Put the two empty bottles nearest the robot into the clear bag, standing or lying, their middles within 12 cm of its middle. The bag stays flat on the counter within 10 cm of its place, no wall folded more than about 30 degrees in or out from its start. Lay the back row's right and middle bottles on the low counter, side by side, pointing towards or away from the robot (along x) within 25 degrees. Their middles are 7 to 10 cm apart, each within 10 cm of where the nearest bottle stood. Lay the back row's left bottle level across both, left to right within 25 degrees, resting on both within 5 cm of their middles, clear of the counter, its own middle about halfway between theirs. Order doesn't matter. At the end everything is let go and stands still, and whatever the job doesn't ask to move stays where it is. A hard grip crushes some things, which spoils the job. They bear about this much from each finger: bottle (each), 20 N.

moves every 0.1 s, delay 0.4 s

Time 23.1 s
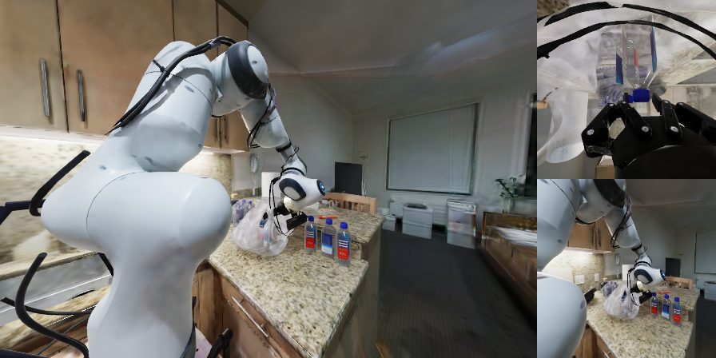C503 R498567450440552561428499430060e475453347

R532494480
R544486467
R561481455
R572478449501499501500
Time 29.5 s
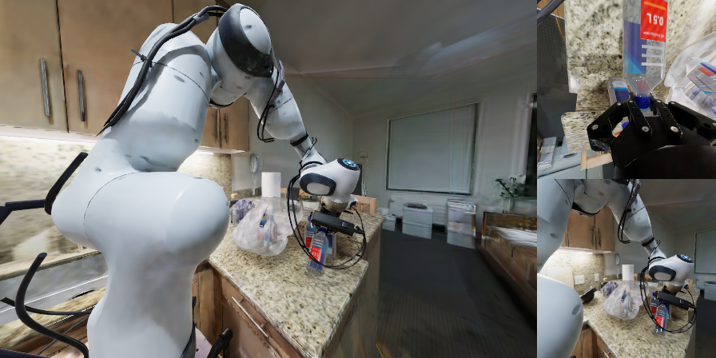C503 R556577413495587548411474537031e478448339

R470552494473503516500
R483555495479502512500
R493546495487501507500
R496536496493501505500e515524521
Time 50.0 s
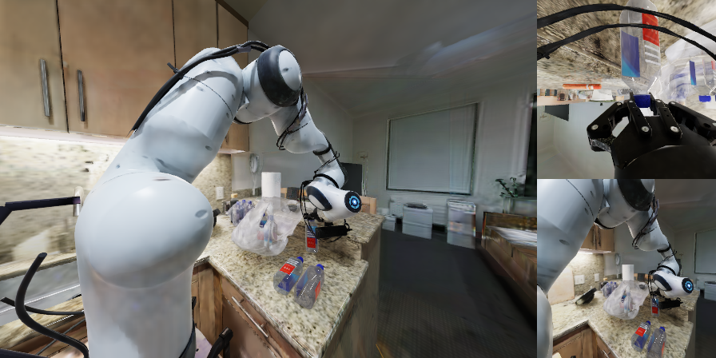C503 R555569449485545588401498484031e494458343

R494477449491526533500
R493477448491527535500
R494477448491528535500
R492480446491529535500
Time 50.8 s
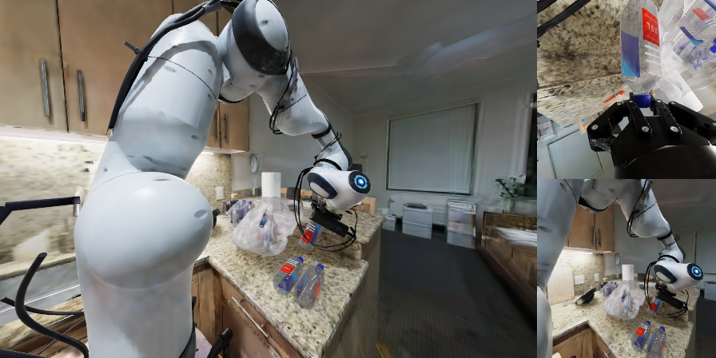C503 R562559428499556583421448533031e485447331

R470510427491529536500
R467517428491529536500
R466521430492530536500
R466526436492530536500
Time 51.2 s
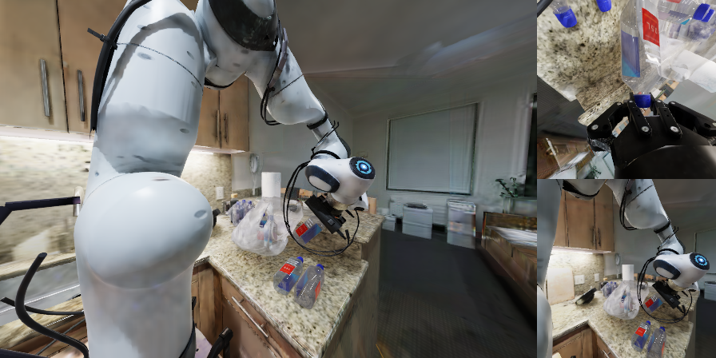C503 R561559413502565576457431559031e480443323

R467530440492529535500
R470531448492527533500
R472531455493524530500
R477535467496518523500
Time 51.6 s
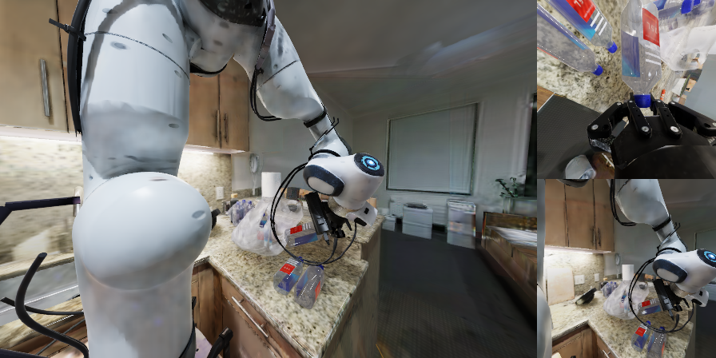C503 R555567393499573569503431573031e476440317

R481540477498513518500
R485537487500507512500
R490532494501504508500
R493519499502502505500
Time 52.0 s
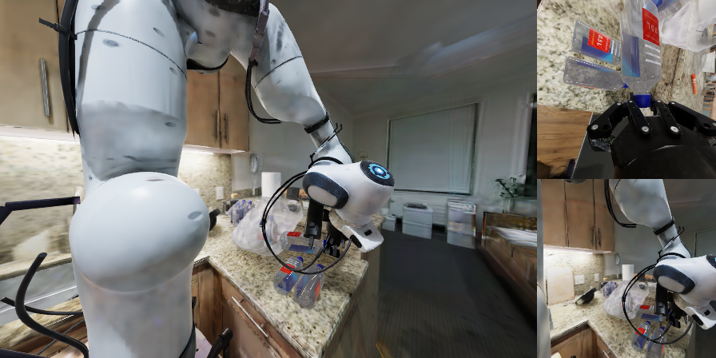C503 R550576380495578563540444572031e477440316

R497508502503501503500
R498501504504501501500
R498498504505501501500
R496498504505501501500
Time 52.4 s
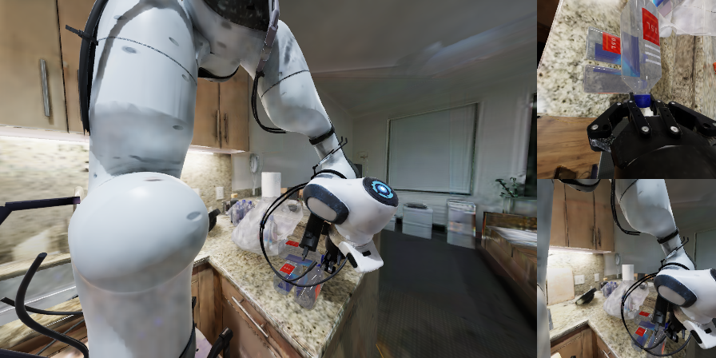C503 R546587375492580560549451572031e481442319

R496498503505500501500
R496499501503500501500
R497500499
R498500498
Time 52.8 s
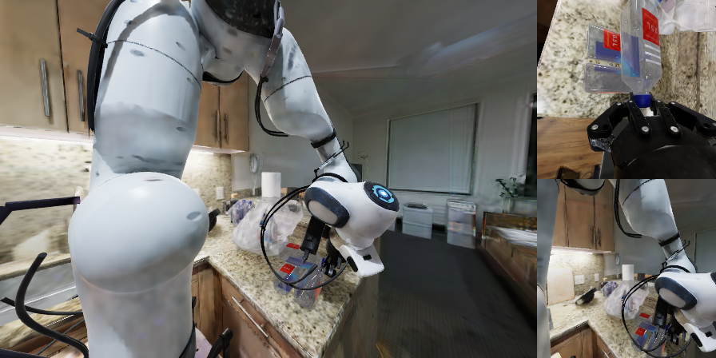C503 R547587376492579560550451571031e482443321

R498500498
R498500498
hold
hold
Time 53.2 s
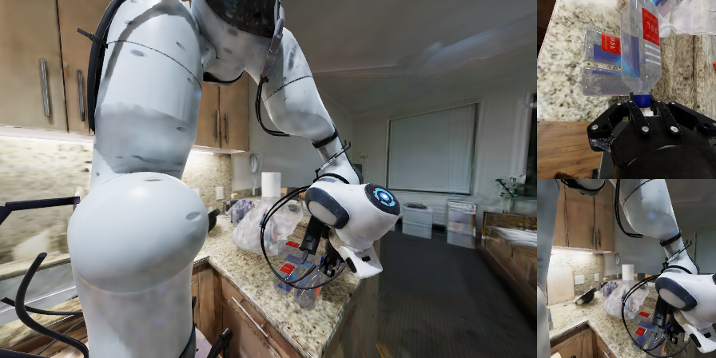C503 R546587377491578562551449570031e483443321

hold
hold
hold
R500500501
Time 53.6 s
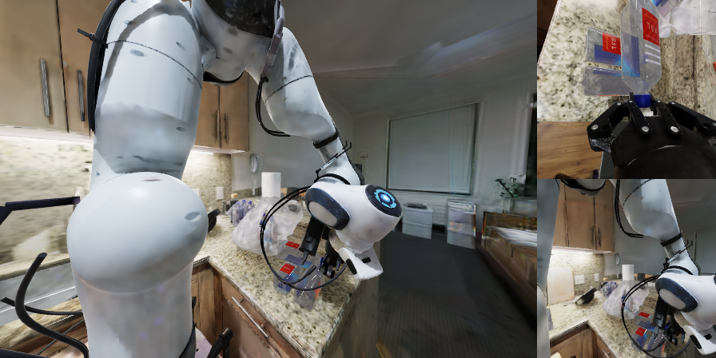C503 R546587376491578562551450570031e483443321

R500502501
R500506501500498500500
R500509502
R500511502
R502512502500498500500
R503510502500498500529
R504507502500499500529
R506505503500500500527
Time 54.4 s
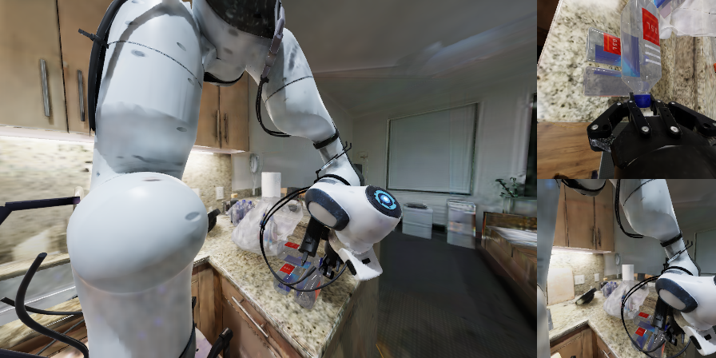C503 R545588376490577563550449570031e483443321

R506504502500500500518
R506504502500500500508
R505504502
R505496498
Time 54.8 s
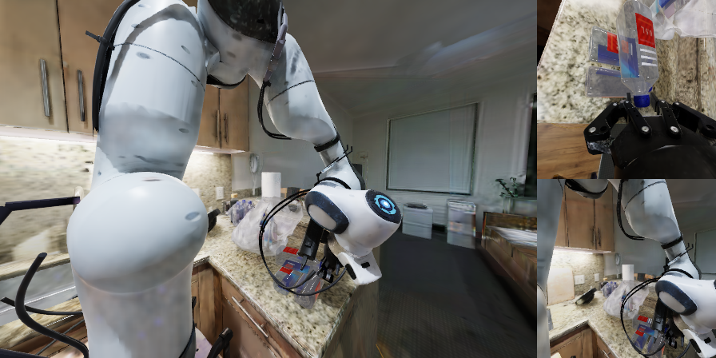C503 R544590376490577563549449571052e484444322

R505488493
R504465484
R503444476
R501429475
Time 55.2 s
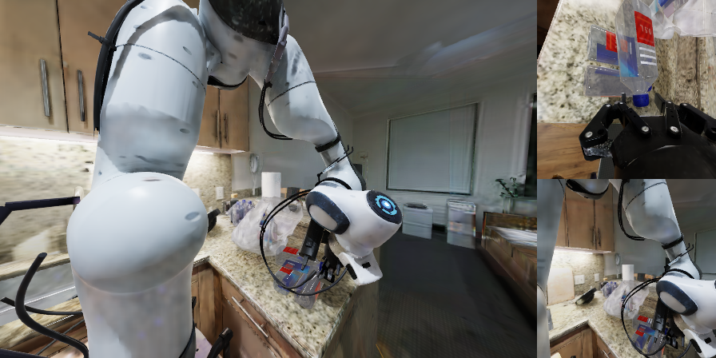C503 R545590376490577563549449571061e484444322

R497422477
R490435482
R486451486
R484472491
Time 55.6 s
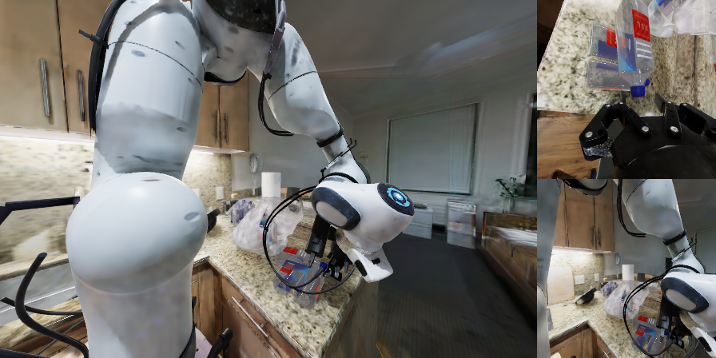C503 R550582371489578561548450572060e480442317

R484487494
R486495496
R488498496
R490498496
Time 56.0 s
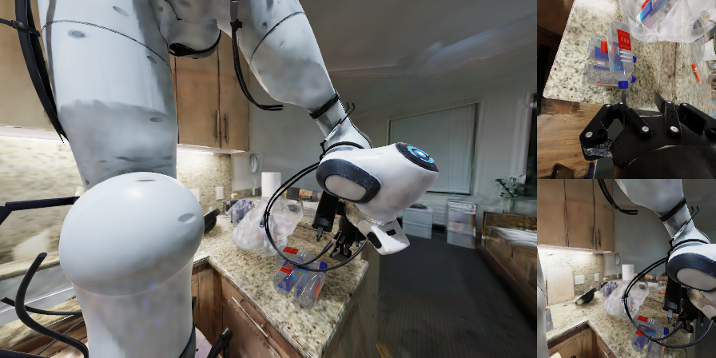C503 R551565368491576564548447570060e471438306

R491497497
R492496498
R494495499
R496496500
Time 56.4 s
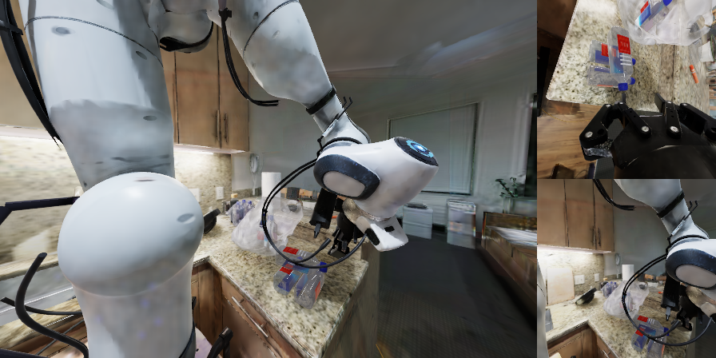C503 R550565367490577563549448570060e468437303

R498498500
hold
R501502500
R502503500
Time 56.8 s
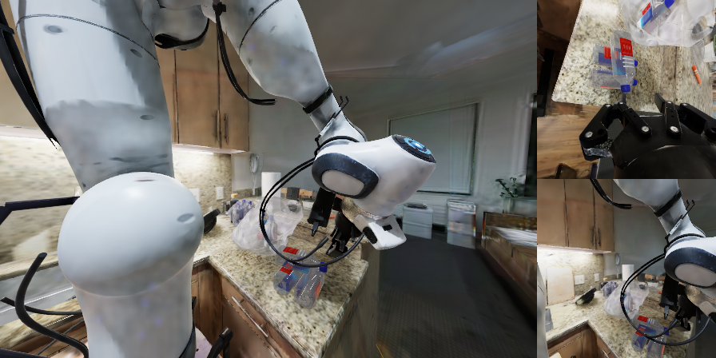C503 R548564366489577563549449571060e467437302

R503503500
R503503500
R503503500
R503502500
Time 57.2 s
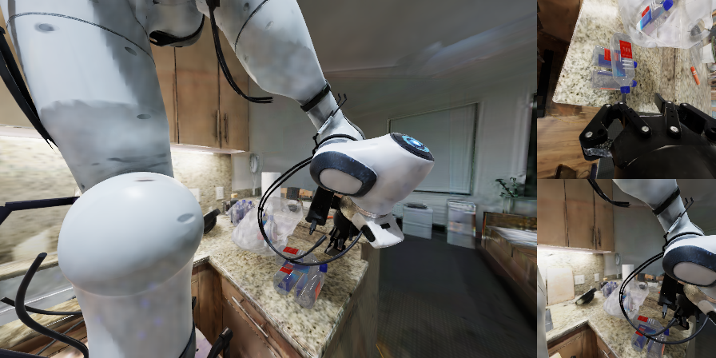C503 R547563366489577563549449571060e466437301

R502502500
R502502501
R502502501
R501502501
R502502501
R502501501
R502500501
R502499501
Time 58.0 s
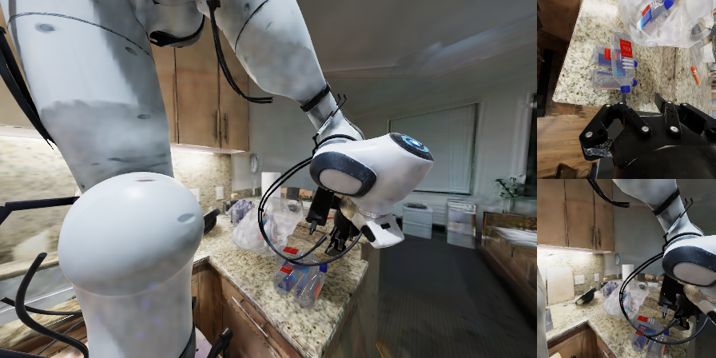C503 R547564366490577563549449571060e466437301

R502499501
hold
hold
hold
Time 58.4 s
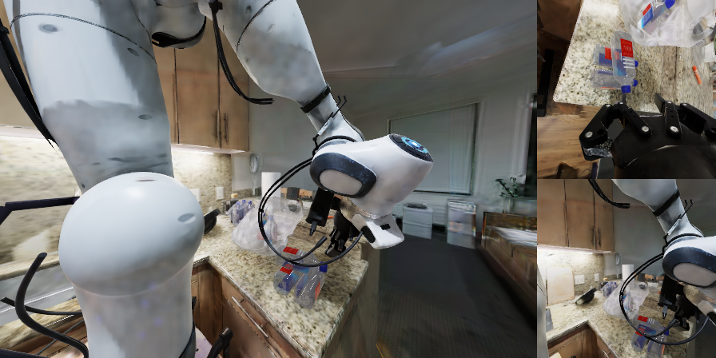C503 R547564366490577562549449571060e467437302

hold
hold
hold
hold
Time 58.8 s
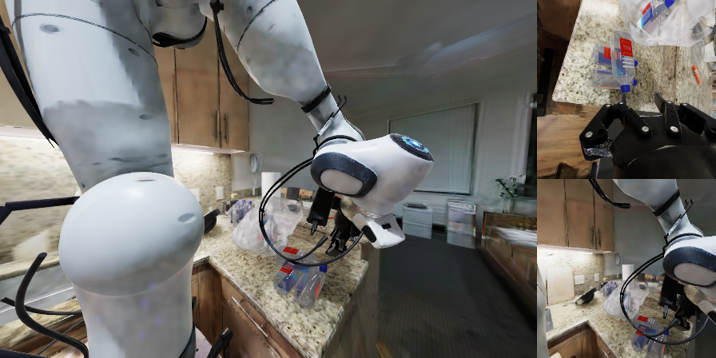C503 R548564366490578562549449571060e467437302

hold
hold
hold
hold
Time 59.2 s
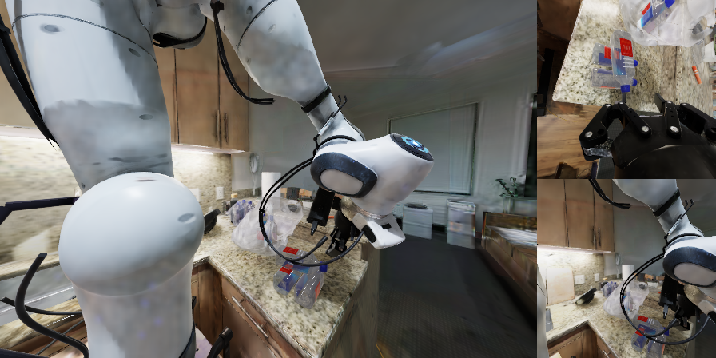C503 R548564366490578562549449571060e467437302

hold
hold
hold
hold
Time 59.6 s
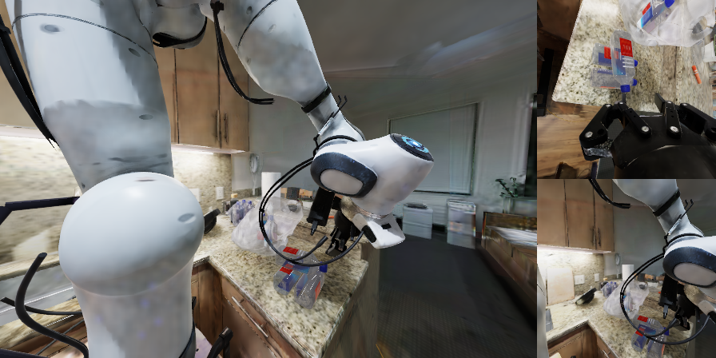C503 R548564366490578562549449571060e467437302

done
